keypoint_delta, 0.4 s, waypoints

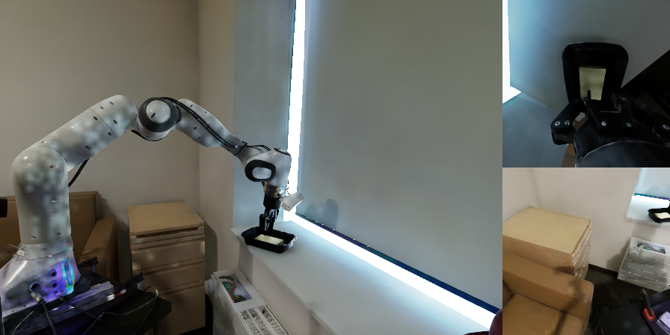R 75 399 1058, -12 97 21, -54 11 -83, 53. Camera 519, 0 13 99, 100 -2 0

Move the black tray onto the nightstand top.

R468529459496490510512498534
